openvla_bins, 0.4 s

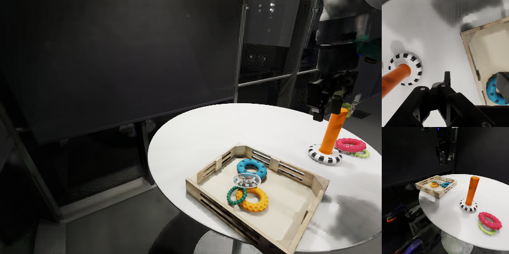R 347 -32 469, 15 89 43, -90 30 -31, 62. Camera 444, -4 -88 -47

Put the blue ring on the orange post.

67 175 175 135 148 149 152
